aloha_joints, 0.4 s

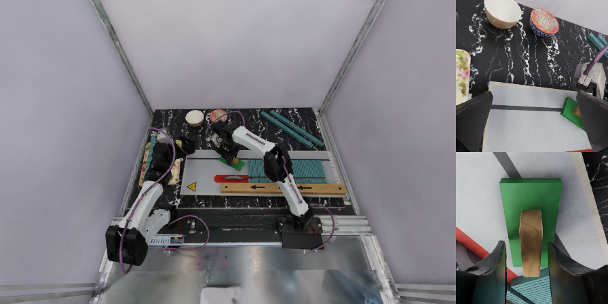R joints 45 133 121 -69 -3 -15, 318 24 81, 8 15 -99, 87 -49 -1, 46. L joints -8 47 31 2 1 -26, 315 250 221, 96 -13 -24, -2 -90 43, 100. Camera -219 7 979, 54 3 -84, 3 -100 -2
[-0.136, 0.815, 0.538, 0.033, 0.011, -0.449, 1.00, 0.791, 2.326, 2.120, -1.205, -0.057, -0.261, 0.46]

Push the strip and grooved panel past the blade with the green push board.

[-0.136, 0.815, 0.538, 0.033, 0.011, -0.449, 1.00, 0.791, 2.318, 2.115, -1.202, -0.057, -0.261, 0.46]
